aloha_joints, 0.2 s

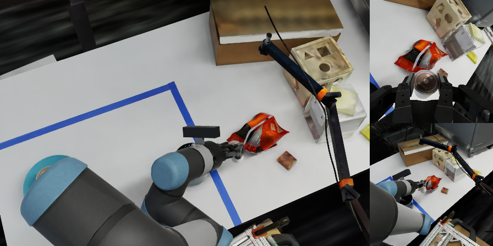R joints -241 -92 157 -204 -98 -34, 284 -305 166, 25 -72 -64, -58 -64 50, 37. Camera -128 6 1235, 44 -19 -88, -39 -92 0
[-4.208, -1.599, 2.733, -3.568, -1.704, -0.602, 0.43]

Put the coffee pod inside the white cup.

[-3.971, -1.770, 2.734, -3.339, -1.828, -0.447, 0.00]
